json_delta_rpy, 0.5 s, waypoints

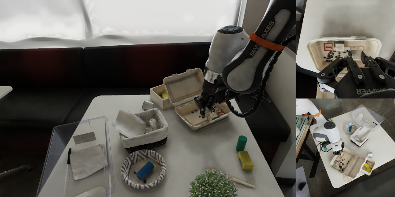R 523 -147 83, 16 -8 -98, 42 91 0, 30. Camera 275 467 581, 56 -61 -56, -77 -64 -8

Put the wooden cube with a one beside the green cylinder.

{"arm": {"position": {"x": -102.2, "y": 1.9, "z": -4.9}, "rotation": {"roll": 3.6, "pitch": 7.4, "yaw": -0.5}, "grip": 0.00}}
